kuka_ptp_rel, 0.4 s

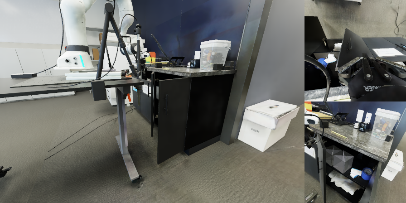R joints 16 41 2 -130 -9 188 22, 532 208 -49, 24 14 -96, -11 99 12, 0. Camera 85 -963 89, 39 86 -33, 91 -41 0

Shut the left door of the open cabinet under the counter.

PTP_REL {A1 -3.99, A2 4.94, A3 0.81, A4 6.18, A5 -2.25, A6 1.20, A7 -1.36}
